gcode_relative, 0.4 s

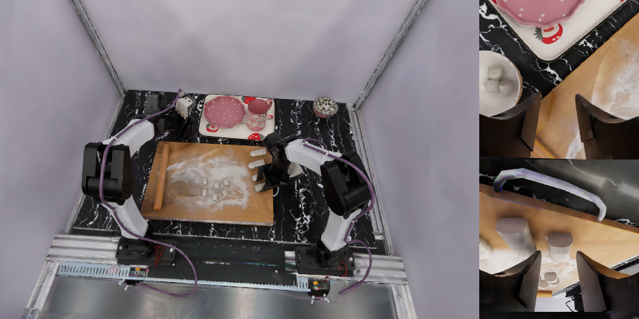R 257 -90 44, -6 13 -99, -93 -35 1, 45. L 441 212 121, 55 -54 -64, -68 -73 3, 45. Camera -162 1 934, 51 0 -86, 4 -100 2

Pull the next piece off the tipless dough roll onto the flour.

T1 G91 G1 X-0.3 Y-0.4 Z1.0 A0.0 B-0.1 C0.5 S45.1
T2 G91 G1 X-38.5 Y-42.6 Z-7.7 A-0.5 B-0.5 C-4.9 S44.3
